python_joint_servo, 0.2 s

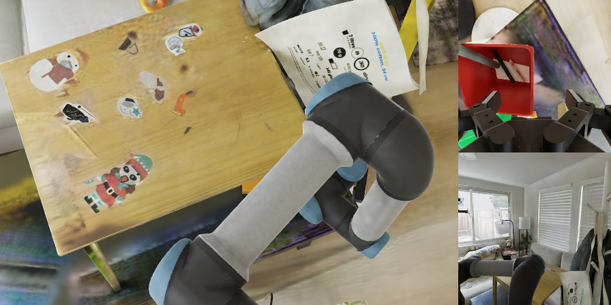R joints -238 -10 103 -185 -80 58, 422 -335 142, 17 6 -98, -89 44 -13, 85. Camera -111 68 1744, 40 -10 -91, -25 -97 0
arm.servo_j([-4.150, -0.169, 1.793, -3.232, -1.396, 1.016])
arm.gripper.move(0.085)

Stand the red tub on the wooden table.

arm.servo_j([-4.144, -0.167, 1.792, -3.234, -1.399, 1.017])
